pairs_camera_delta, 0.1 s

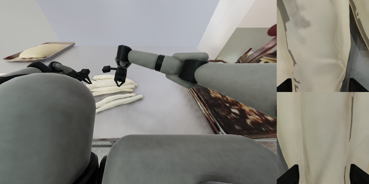R -133 -61 574, -30 65 70, -1 -74 67, 44. L -348 -41 579, 48 57 66, -6 78 -63, 49. Base. Camera 422, 0 -70 -72

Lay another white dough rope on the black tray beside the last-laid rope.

R: position x=+0 y=+0 z=+1 rotation rx=+0.3 ry=+0.1 rz=+0.0 grip=-16 | L: position x=+0 y=-2 z=+1 rotation rx=+0.3 ry=+0.0 rz=-0.1 grip=-17 | base forward=+0 left=+0 turn_left=+0.0
